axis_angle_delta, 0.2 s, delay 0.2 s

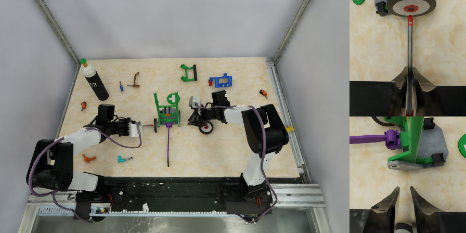R 325 -79 44, 10 90 -43, 99 -12 -2, 16. L 302 179 44, 38 -67 -63, -87 -2 -50, 8. Camera -158 -46 946, 49 4 -87, 1 -100 -4

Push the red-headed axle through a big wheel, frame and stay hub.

right position: -1.2 2.6 0.3; rotation: 0.46 -0.13 0.88 9.3; gripper: 1.5
left position: -0.1 0.0 0.1; rotation: -0.59 0.42 -0.69 0.2; gripper: 0.0
